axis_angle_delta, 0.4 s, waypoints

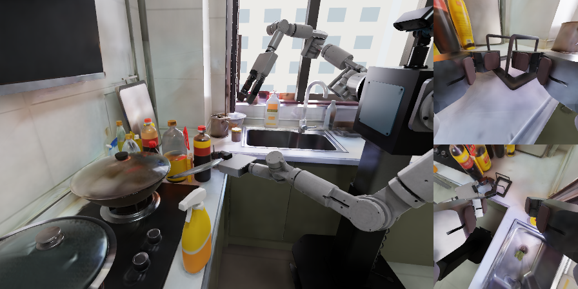R 583 -362 526, 44 25 -86, 36 -93 -9, 101. L 777 -181 250, 77 -62 -14, -63 -78 0, 9. Camera 636 881 767, 8 -92 -38, -100 -9 0

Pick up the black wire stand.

right position: 0.0 0.3 -0.3; rotation: -0.63 0.73 0.25 0.2
left rotation: -0.24 0.97 0.03 0.2; gripper: 0.6
